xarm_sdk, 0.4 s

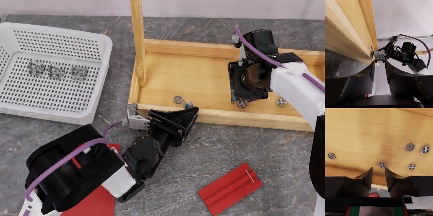R 444 -202 44, 42 8 -90, 15 -99 -2, 39. L 371 -63 78, 90 -44 -3, 2 -3 100, 31. Camera -23 -3 841, 47 2 -88, 3 -100 0
right.set_servo_cartesian([444.4, -201.6, 44.3, -178.5, -25.2, 7.9])
right.set_gripper_position(392)
left.set_servo_cartesian([371.1, -62.8, 77.9, 91.8, -1.1, 63.6])
left.set_gripper_position(310)

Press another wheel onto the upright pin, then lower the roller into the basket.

right.set_servo_cartesian([449.3, -210.7, 36.6, -180.2, -23.4, 6.3])
right.set_gripper_position(403)
left.set_servo_cartesian([369.9, -64.5, 77.0, 91.8, -1.0, 63.6])
left.set_gripper_position(0)
